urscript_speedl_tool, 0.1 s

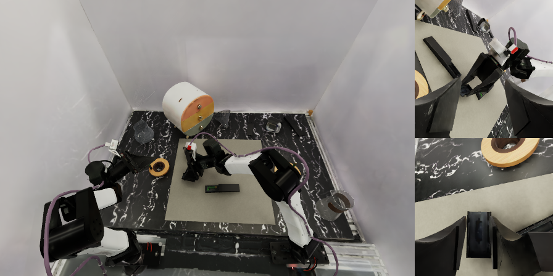R -123 765 395, -93 36 -5, 9 35 93, 33. L -254 630 399, 69 -1 72, 42 -80 -42, 61. Camera 817, -2 78 62, 100 3 0

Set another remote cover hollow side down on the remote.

speedl(in_tool([0.024, 0.003, -0.039, -0.15, 0.41, 0.55]), a=5) # right
rq_move(204) # right
speedl(in_tool([-0.076, 0.036, 0.084, 0.04, 0.09, -0.51]), a=5) # left
rq_move(82) # left
